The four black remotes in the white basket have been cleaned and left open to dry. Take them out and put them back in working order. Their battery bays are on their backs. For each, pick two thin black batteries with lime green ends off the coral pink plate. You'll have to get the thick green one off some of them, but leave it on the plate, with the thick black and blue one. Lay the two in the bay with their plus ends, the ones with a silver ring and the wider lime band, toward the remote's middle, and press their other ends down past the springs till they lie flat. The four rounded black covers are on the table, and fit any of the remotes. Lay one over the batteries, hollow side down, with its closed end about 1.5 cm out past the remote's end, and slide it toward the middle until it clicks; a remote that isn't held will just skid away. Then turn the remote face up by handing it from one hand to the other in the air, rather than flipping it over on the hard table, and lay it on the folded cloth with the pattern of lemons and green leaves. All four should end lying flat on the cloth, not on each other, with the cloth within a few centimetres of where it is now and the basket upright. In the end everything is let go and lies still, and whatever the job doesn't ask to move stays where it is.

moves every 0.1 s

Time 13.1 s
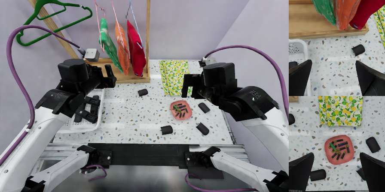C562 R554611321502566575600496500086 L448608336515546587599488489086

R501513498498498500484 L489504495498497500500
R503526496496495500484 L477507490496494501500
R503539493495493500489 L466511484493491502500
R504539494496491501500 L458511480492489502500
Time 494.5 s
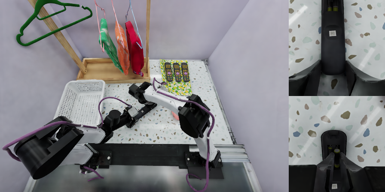C562 R511670325545583534562498422009 L483674306571546553560500420046

R489505491496500505491
R489505491496500505514
R488505491496499505507
R488505491496499505506
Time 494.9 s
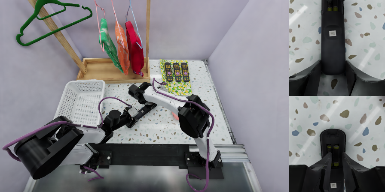C562 R510670324545583533562498422018 L483674306571546553560500420046

R489505493497500505500
R492504496498500504500
R493504497498501504500
R494503498499500503500
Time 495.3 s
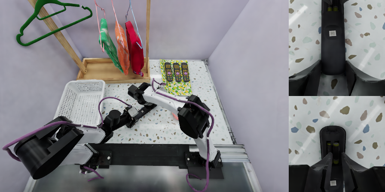C562 R510670324544584533563498422017 L483674306571546553560500420046

R497494501500501501500
R501485504502501499500
R503481505
R510480506503501496500
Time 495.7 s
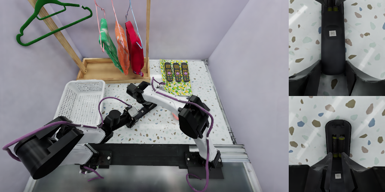C562 R506668324539586533562501422016 L483674306571546553560500420046

R519485507501501494500
R523488508501501493500
R525489510501501494500
R525490511501500494500
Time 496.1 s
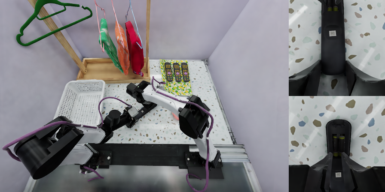C562 R506667324540586532562501422016 L483674306571546553560500420046

R524491511503500495490
R522493510504500497490
R520495507504499496494
R519493507503499496500
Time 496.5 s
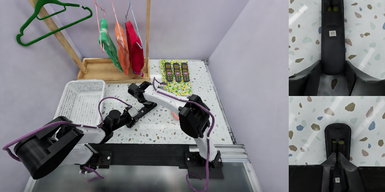C562 R507670325539586532561501421004 L483674306571546553560500420046

R518489507503499496500
R519488507503499495500
R520488506502499494500
R520488506502499494500
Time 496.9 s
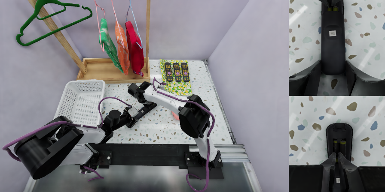C562 R507670325539586533562502421004 L483674306571546553560500420046

R520488506502499494500
R520487506502499494500
R520488505502500495500
R517489505503500495500
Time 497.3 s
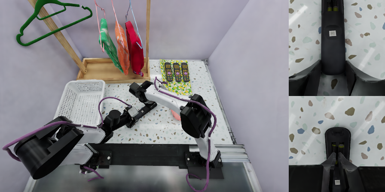C562 R510669326540585533562502421004 L483674306571546553560500420046

R512491503502500496500
R505495501502499497500
hold
hold
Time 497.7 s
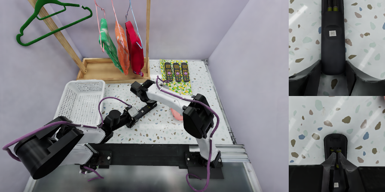C562 R512667327543583535562501422004 L483674306571546553560500420046

R498501498
R498501498
R499501499
hold
hold
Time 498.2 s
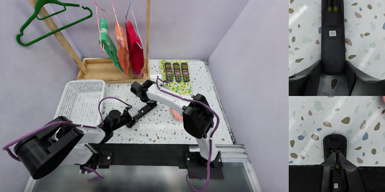C562 R513667327543583535562500422004 L483674306571546553560500420046

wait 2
R498501500501501502500
R498501500501501503500
R498501501501501503500
R496499502502501503500
R495499502501500503500
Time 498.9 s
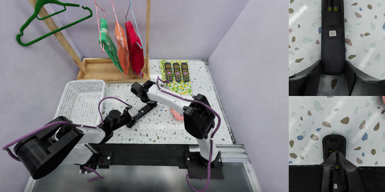C562 R513667327543583535562502422004 L483674306571546553560500420046

R496500500
hold
hold
hold
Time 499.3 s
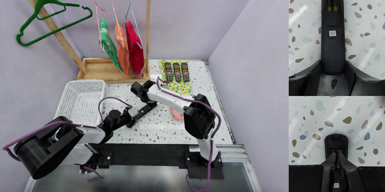C562 R512667327542583536562503422004 L483674306571546553560500420046

R500501498
hold
hold
hold
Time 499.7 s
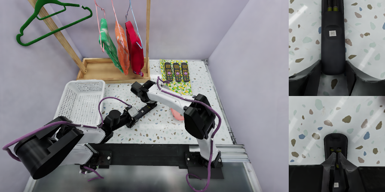C562 R512667327541584536562503422004 L483674306571546553560500420046

hold
R501503500
R501505500499500499500
R501507499
R500507500499500498500
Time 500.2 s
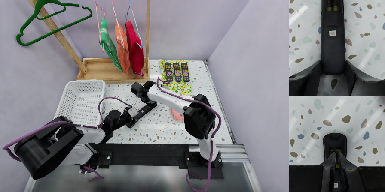C562 R512667327541584535562503422004 L483674306571546553560500420046

R501511499498500497500
R502515497497500497500
R502522494495500497500
R503529490492501497500
R503535487490501496500
R503539486489501496500
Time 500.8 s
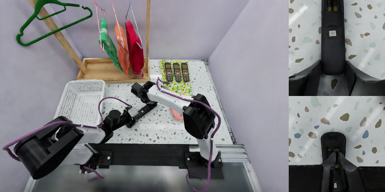C562 R512669326541585534562501421003 L483674306571546553560500420046

R503543483488501496500
R504550480486501496500
R504549481486501496500
R504548481486501496500
R504548481487501496500
R504548481487501496500
R504547481487501496500
R504547481487501496500
R504536487490501496500
R504525493494500496500
R503514499498500496500
R502503504502500496500
R499493504501500497524
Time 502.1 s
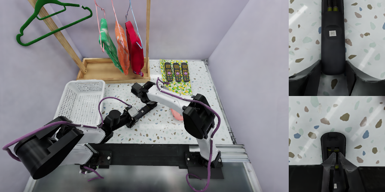C562 R512669325541585533562501421007 L483674306571546553560500420046

R497483506501500497523
R496483507501500497517
R498489506501500497500
R503501501499500495500
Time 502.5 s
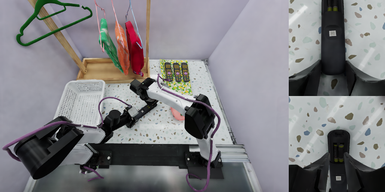C562 R511663327540585535562503422026 L483674306571546553560500420046

R505506500499500495500
R503506501500500495500
R503506502500500496500
R502506502500500496500
